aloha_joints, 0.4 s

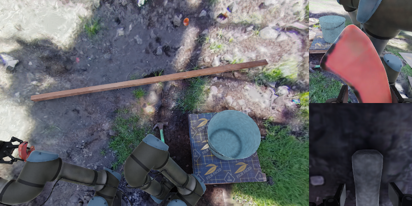R joints -39 -130 -162 30 77 222, 318 -135 30, 25 -2 -97, -13 99 -6, 64. L joints -16 -124 -43 -170 86 168, 258 575 557, -19 -91 -37, -98 13 16, 59. Camera 149 -199 1563, 36 9 -93, 3 -100 -9
[-0.274, -2.161, -0.758, -2.960, 1.495, 2.932, 0.67, -0.683, -2.269, -2.819, 0.524, 1.337, 3.872, 0.73]

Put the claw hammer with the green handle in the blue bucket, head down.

[-0.275, -2.161, -0.758, -2.960, 1.495, 2.932, 0.21, -0.683, -2.269, -2.819, 0.524, 1.337, 3.872, 0.06]
